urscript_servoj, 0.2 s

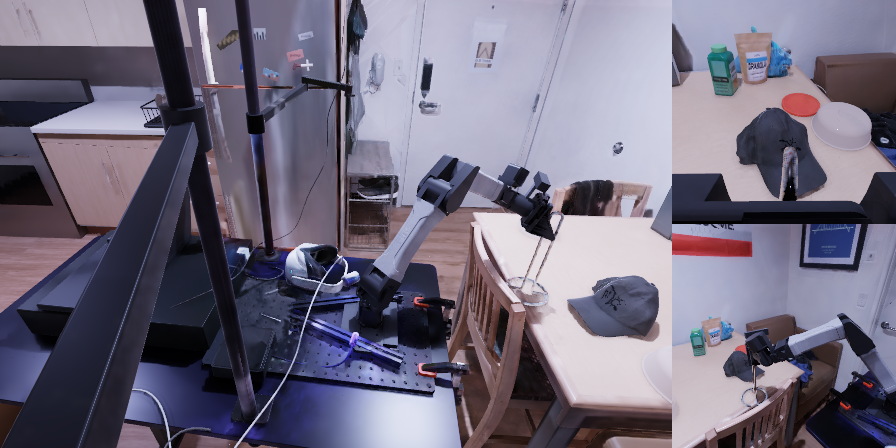R joints 43 132 103 -3 54 22, 509 303 239, 92 -25 -31, -24 -97 7, 39. Camera -4 -630 831, -11 83 -54, 99 13 0
servoj([0.7546, 2.3057, 1.8042, -0.0488, 0.9464, 0.3902])
rq_move(120)

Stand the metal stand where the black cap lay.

servoj([0.7354, 2.3156, 1.8178, 0.0180, 0.8994, 0.3756])
rq_move(137)
